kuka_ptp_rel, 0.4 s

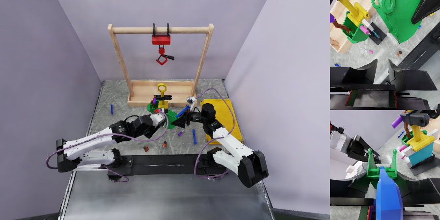R joints 23 57 30 15 -53 29, 192 -62 244, 22 97 -11, 76 -24 -60, 70. L joints -67 59 56 -42 -16 -7, 153 68 220, 54 -51 -67, -76 -64 -13, 38. Camera -184 0 968, 53 -1 -85, -1 -100 0

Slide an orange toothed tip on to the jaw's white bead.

R: PTP_REL {A1 -7.20, A2 9.75, A3 0.05, A4 -3.27, A5 -4.50, A6 -9.32}
R: GRIP(28.8)
L: PTP_REL {A1 -3.59, A2 7.91, A3 -9.46, A4 12.68, A5 5.73, A6 0.42}
L: GRIP(42.3)
